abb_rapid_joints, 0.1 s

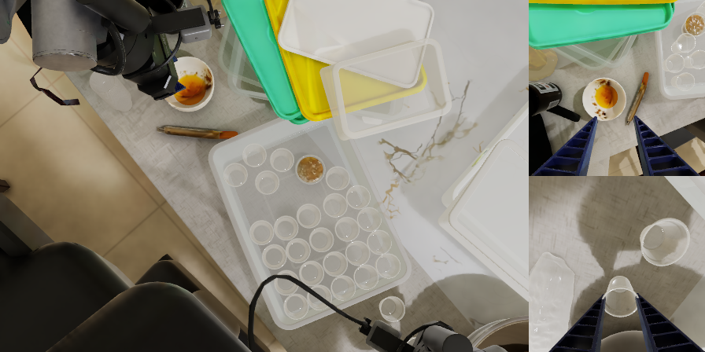R joints -72 -86 94 -126 -69 58 -130, 261 -311 39, 0 0 -100, 97 26 0, 40. L joints -8 85 3 -131 82 77 76, 322 294 179, 29 -17 -94, -51 -86 0, 48. Camera 204 -4 965, 11 10 -99, 68 -74 0
T_ROB_R: MoveAbsJ [-72.3,-86.1,93.7,-126.0,-69.0,58.1,-130.1], vmax, fine, tool0;
T_ROB_R: g_MoveTo 39.6;
T_ROB_L: MoveAbsJ [-8.3,84.6,3.2,-131.2,81.7,77.5,75.6], vmax, fine, tool0;
T_ROB_L: g_MoveTo 47.8;

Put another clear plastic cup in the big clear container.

T_ROB_R: MoveAbsJ [-73.0,-87.2,93.3,-126.7,-70.2,58.6,-130.7], vmax, fine, tool0;
T_ROB_R: g_MoveTo 37.4;
T_ROB_L: g_MoveTo 47.0;
